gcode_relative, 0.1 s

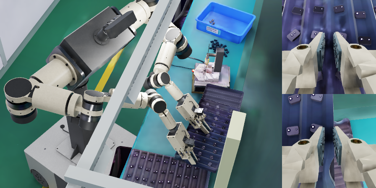R 771 -83 166, 49 14 -86, 26 -97 0, 11. L 726 90 165, 66 17 -74, 25 -97 0, 11. Base. Head 0 60. Camera 1301 -1114 1761, -42 54 -72, 79 62 0

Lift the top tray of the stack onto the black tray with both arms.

T1 G91 G1 X-0.1 Y-0.4 Z0.0 A0.0 B0.0 C0.0 S0.0
T2 G91 G1 X0.0 Y0.0 Z0.0 A0.0 B0.0 C0.0 S0.0
M100 (base) 1.0 -2.9 -0.5
